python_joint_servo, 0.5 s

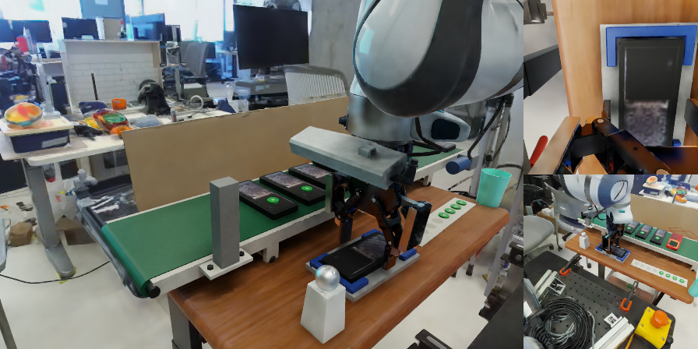R joints 22 27 -13 -136 15 161 85, 491 63 21, 0 0 -100, 100 1 0, 71. Camera 251 422 295, 75 -55 -37, -59 -81 2
arm.servo_j([0.389, 0.465, -0.221, -2.374, 0.270, 2.805, 1.488])
arm.gripper.move(0.071)

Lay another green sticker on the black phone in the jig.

arm.servo_j([0.384, 0.349, -0.294, -2.417, 0.215, 2.732, 1.442])
arm.gripper.move(0.066)
